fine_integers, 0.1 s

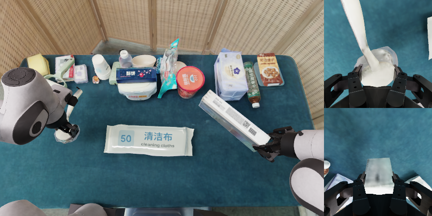R 345 -316 170, 22 32 -92, -79 61 2, 40. L 309 385 117, -16 5 -99, -23 -97 -2, 51. Camera 166 16 849, 36 3 -93, 12 -99 1
34527,-31637,16976,-12271,24968,2702,4027,30868,38470,11737,-30750,3614,2541,5105

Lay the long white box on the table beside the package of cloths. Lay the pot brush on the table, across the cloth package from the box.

33360,-32485,14005,-13492,24075,2782,44,27018,37507,11025,-30957,3579,2399,1130
